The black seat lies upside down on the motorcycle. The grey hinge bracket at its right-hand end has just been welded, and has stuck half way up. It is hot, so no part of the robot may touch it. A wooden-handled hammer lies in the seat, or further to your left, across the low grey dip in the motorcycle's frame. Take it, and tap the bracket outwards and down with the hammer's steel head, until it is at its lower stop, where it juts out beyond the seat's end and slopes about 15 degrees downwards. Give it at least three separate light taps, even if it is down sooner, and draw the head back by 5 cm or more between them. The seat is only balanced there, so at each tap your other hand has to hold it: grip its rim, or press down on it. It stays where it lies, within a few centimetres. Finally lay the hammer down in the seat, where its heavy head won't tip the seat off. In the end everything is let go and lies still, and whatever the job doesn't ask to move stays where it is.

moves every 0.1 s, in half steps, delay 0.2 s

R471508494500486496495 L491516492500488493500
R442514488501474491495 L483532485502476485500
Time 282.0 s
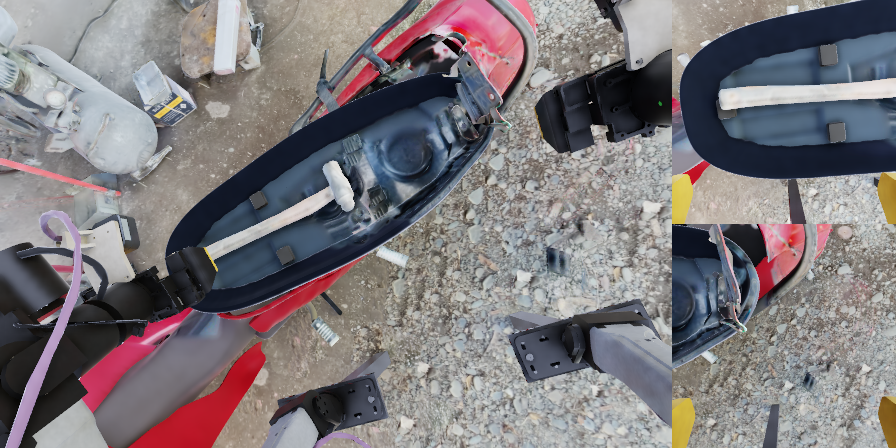C569 R539601301486586549595499530093 L407602258484588545595500533093

R442514488502472489500 L483534485502476485500
R439510489507472488495 L483534485506472483500
R438508490511470486495 L487526487511470481500
R447504491510472487500 L488520488513474482500
R445500490512472488495 L488522488513472482500
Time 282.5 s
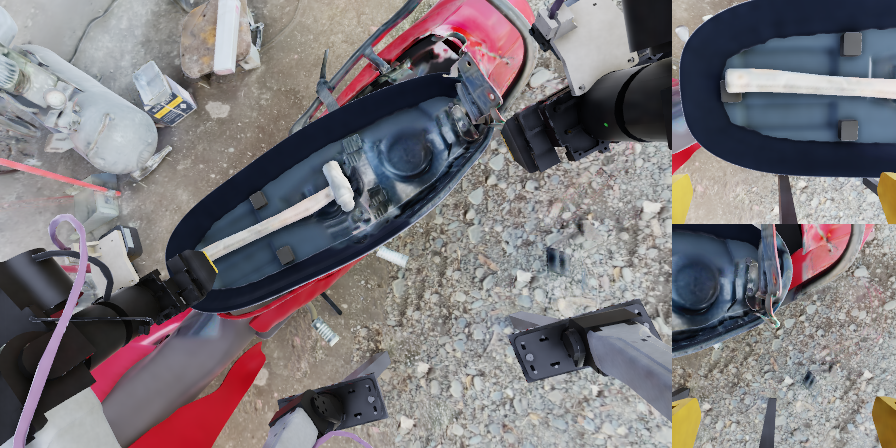C569 R526606298482588543588495547084 L402611254485591539588494547093

R441502492513470487495 L488526488514470481500
R446504493510472487500 L492522490513474482500
R440508494508470486495 L490524489512470479500
R437514497508470484495 L489526491512468479500
R443514498507472485500 L492522490511472481500
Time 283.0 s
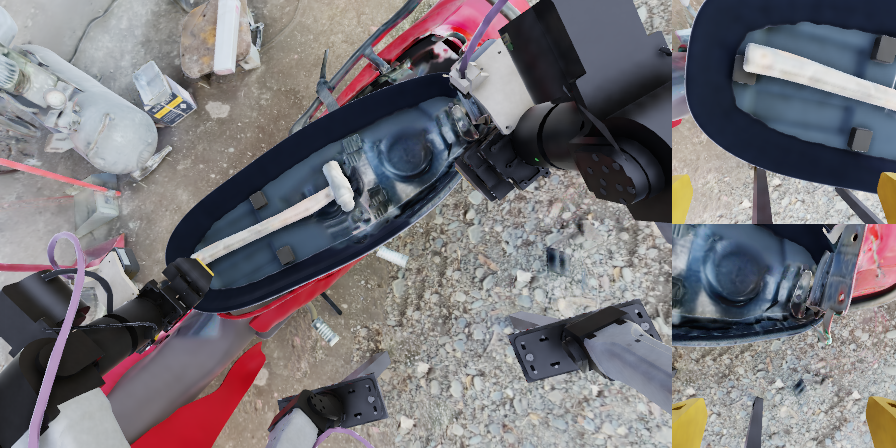C569 R514608295478588541576489564078 L398618251488592538577484562093

R440514499508470486494 L490526489511472481500
R437514499508468486495 L487528490512468479500
R444510499507472488500 L491524492512474484500
R436514501507468488495 L492526490511470481500
R432510501510466487495 L487530490512468479500
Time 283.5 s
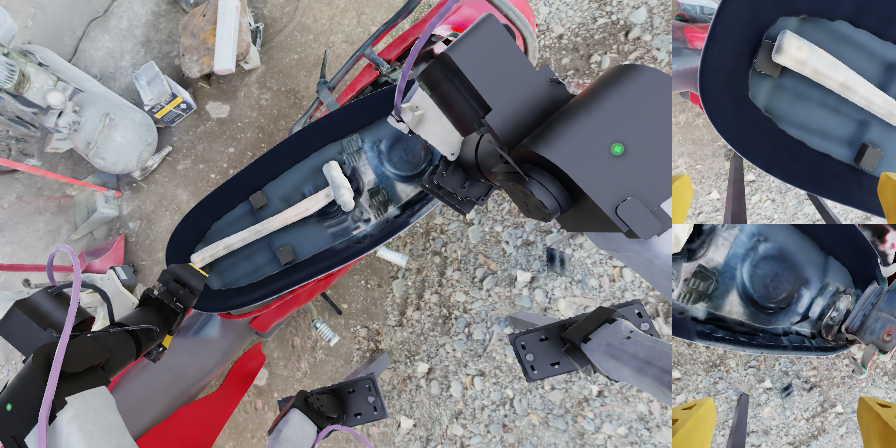C569 R500612291477590536558483580070 L394626247490592537560476576093

R441502501511470490500 L491524492511472481500
R433502502512470491500 L489528491511472481500
R430500504512468491500 L488530493511470478500
R434496504511470493500 L488532493510474480500
R427502505510468492500 L488534493508472479495
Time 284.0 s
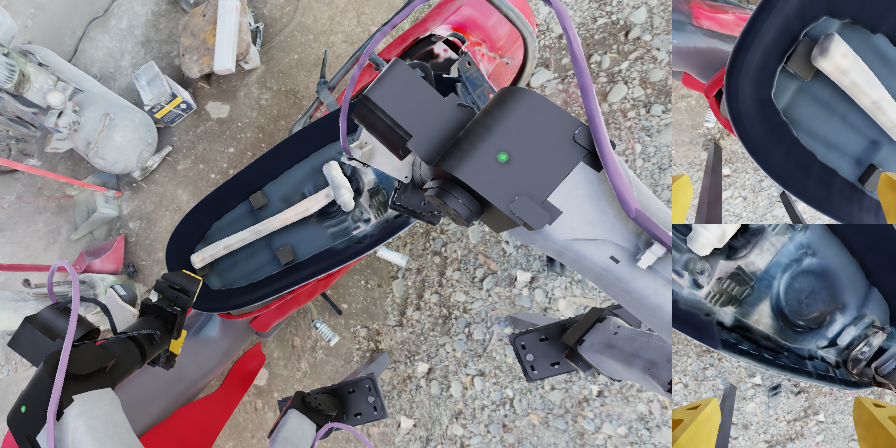C569 R489617289477592532539479590066 L391632243492592539543468585093

R425506504510468492500 L487538494509472477495
R426504502511468493500 L488538493509472477500
R422510502510466492500 L494526499506482483500
R419510502511464490500 L501512505507490488500
R425506504510468492500 L506504509507496492500
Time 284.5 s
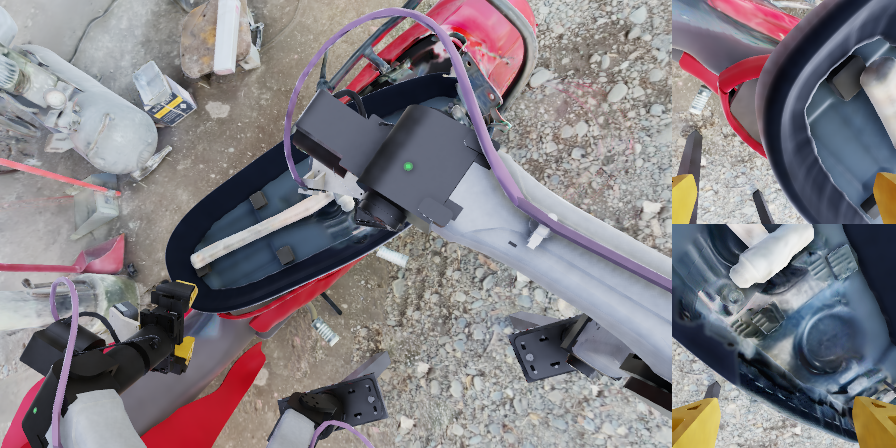C569 R475622288477593528518476595066 L387638240494592539524464590089

R425512501508466491500 L508502507507498492500
R423516500509464489500 L510504503504498493500
R432512501508468491500 L510504503504498493500
R429518497507466488500 L508504502502498492500
R437518497506466487500 L506502501
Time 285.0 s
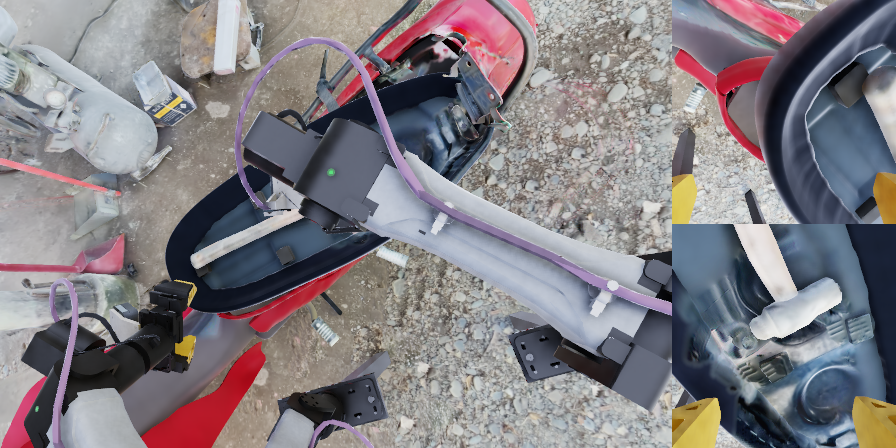C569 R459626288476594525496473596066 L387638241495591541523461589089

R439518496506466487500
R466516491504476486500
R477516488501478487500
R481512489501480487500
R477510491501482487500
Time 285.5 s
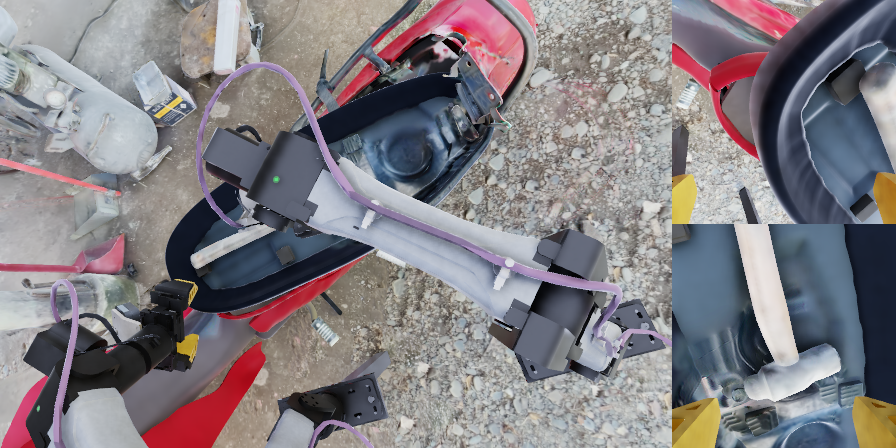C569 R447630288475594524479471593066 L387639242496591542521460589089

R480514490498484487500
R487516487498486487500
R493516489498488487500
R494512487498488487500
R489512487500488488500
